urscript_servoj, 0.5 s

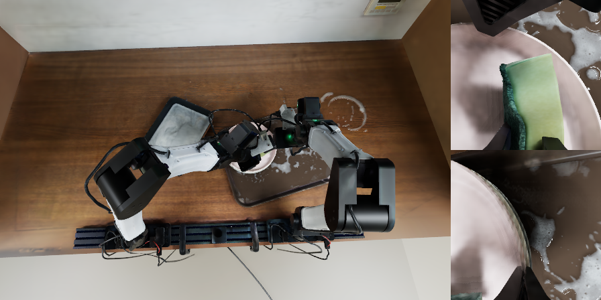R joints -3 86 42 -28 -20 -7, 298 -203 50, 31 34 -89, 20 -94 -29, 2. L joints -54 108 60 -4 9 14, 245 -134 47, 22 -57 -79, -94 -35 0, 18. Camera -44 -24 843, 36 -1 -93, -4 -100 -1
servoj([-0.0560, 1.4976, 0.7325, -0.4910, -0.3567, -0.1173]) # right
rq_move(248) # right
servoj([-0.9452, 1.8800, 1.0386, -0.0708, 0.1604, 0.2458]) # left
rq_move(207) # left

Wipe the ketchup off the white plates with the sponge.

servoj([-0.0560, 1.4976, 0.7335, -0.4865, -0.3632, -0.0962]) # right
rq_move(255) # right
servoj([-0.7786, 1.9053, 1.0736, -0.1327, 0.2633, 0.3803]) # left
rq_move(224) # left
